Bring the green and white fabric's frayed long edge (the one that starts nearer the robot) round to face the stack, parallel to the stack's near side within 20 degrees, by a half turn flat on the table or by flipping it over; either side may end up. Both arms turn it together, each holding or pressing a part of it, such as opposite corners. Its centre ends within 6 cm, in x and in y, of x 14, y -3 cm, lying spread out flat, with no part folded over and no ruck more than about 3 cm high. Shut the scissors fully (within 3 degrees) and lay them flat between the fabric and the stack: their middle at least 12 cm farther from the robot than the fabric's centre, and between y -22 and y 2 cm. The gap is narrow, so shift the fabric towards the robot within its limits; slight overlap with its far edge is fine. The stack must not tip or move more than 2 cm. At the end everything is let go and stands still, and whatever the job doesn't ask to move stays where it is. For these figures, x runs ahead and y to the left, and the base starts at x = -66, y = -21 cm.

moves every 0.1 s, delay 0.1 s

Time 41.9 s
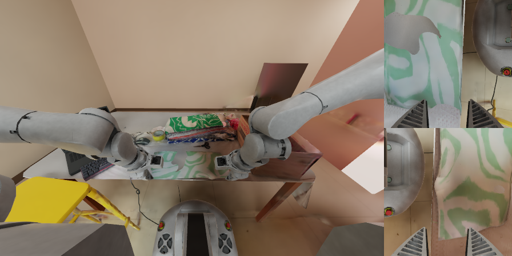C533 R545626335500591542497458591053e611510303 L447625336500591541501541409053e384507282 E500533

hold
hold
hold
hold
hold
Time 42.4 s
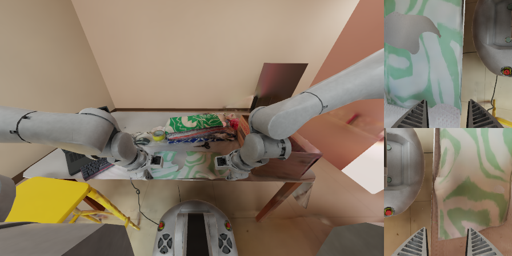C533 R545626335500591542497458591053e611510303 L447625336499591541501541409053e384507282 E500533

done
